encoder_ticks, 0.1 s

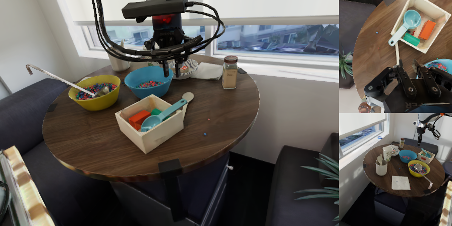R joints 7 13 -28 -105 -1 115 -46, 555 -224 130, -11 -10 -99, -43 90 -5, 31. Camera 227 -583 354, 51 62 -60, 71 -70 -11
2123,2200,1730,848,2035,3357,1521,31

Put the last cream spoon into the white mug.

2082,2266,1758,903,2049,3343,1469,31
